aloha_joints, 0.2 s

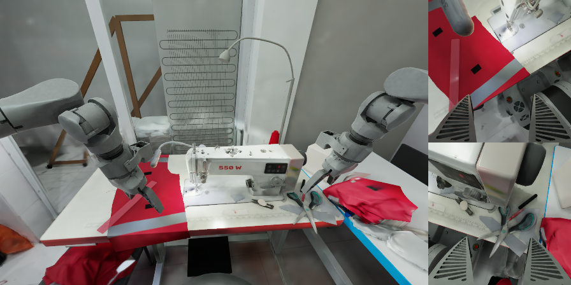R joints 22 -79 -89 -101 103 -79 -12, 355 -381 163, 21 8 -97, 34 -94 0, 119. L joints -5 75 74 -119 -149 72 63, 292 242 162, 18 -9 -98, -46 -89 0, 119. Base. Camera -116 26 630, 87 -3 -50, -3 -100 1
[-0.090, 1.306, 1.287, -2.070, -2.594, 1.261, 1.106, 0.99, 0.390, -1.384, -1.561, -1.768, 1.796, -1.386, -0.209, 0.99, 0.000, 0.000, 0.000]

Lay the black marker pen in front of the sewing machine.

[-0.090, 1.306, 1.287, -2.070, -2.594, 1.261, 1.106, 0.99, 0.389, -1.384, -1.561, -1.768, 1.796, -1.387, -0.209, 0.99, 0.008, 0.001, -0.002]
